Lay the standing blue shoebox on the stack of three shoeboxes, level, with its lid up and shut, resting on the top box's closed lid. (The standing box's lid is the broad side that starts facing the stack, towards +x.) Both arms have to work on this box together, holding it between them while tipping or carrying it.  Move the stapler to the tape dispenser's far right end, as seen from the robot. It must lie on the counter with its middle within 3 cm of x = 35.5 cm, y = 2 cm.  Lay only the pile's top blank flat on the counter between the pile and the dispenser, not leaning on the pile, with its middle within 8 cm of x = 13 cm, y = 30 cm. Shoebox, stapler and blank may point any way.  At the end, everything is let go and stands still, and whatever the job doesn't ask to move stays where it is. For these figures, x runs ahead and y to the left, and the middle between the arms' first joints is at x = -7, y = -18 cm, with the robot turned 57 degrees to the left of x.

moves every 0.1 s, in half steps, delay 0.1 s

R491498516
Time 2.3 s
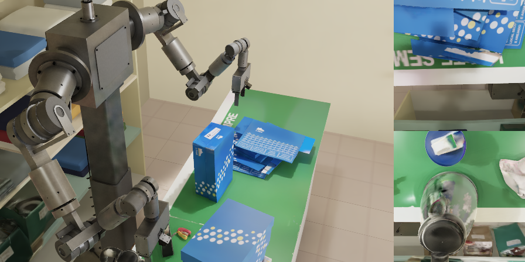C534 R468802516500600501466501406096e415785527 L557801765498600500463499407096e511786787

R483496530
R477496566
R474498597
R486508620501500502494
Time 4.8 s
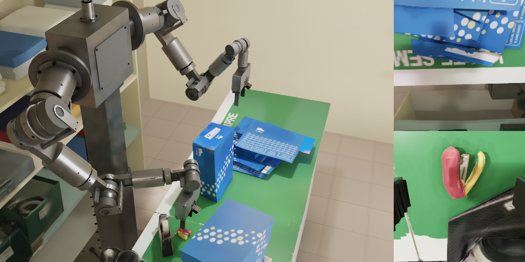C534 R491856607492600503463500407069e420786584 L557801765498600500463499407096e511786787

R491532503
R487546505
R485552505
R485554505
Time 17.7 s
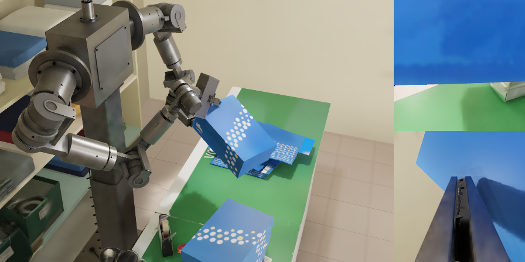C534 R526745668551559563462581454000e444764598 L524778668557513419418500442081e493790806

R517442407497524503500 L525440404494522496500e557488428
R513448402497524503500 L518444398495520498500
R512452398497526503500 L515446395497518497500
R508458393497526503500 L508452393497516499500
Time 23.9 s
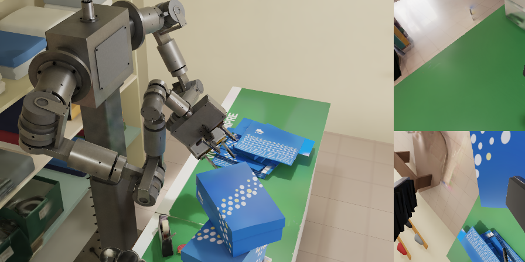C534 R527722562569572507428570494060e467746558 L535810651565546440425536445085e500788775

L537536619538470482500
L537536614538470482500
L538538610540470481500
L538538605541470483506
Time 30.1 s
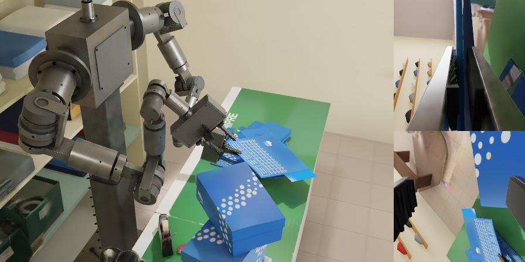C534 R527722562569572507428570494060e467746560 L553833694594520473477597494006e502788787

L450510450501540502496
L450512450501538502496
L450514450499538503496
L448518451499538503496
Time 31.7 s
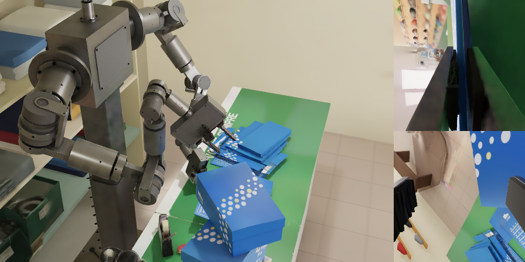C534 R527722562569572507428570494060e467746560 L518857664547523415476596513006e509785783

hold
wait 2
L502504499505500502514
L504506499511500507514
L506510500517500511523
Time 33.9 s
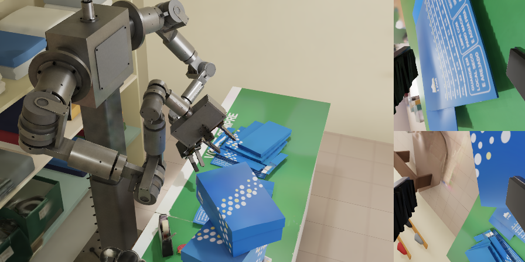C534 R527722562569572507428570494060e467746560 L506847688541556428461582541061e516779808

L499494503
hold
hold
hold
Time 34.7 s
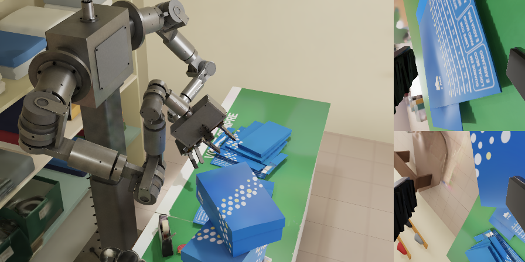C534 R527722562569572507428570494060e467746560 L506845689541556428460582541061e517778810

hold
hold
hold
hold
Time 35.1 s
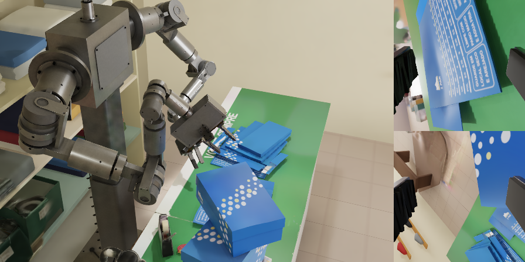C534 R527722562569572507428570494060e467746560 L506845689541556428460582541061e517778810

hold
hold
hold
hold
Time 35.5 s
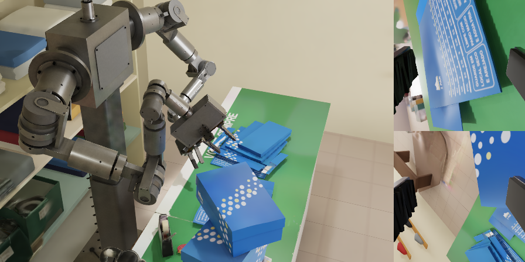C534 R527722562569572507428570494060e467746560 L506845689541556428460582541061e517778810

done
